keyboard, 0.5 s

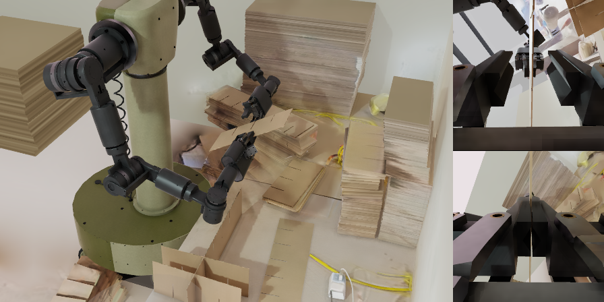R 83 991 1535, 32 2 95, 47 86 -18, 1. L 80 1022 1690, -34 -1 -94, 47 87 -17, 34. Camera 1388, 0 56 83, 100 0 0

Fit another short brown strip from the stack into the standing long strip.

R> a33 f19 s69 k20 e7 j14 x1 L> d24 f64 w32 i10 q24 j13
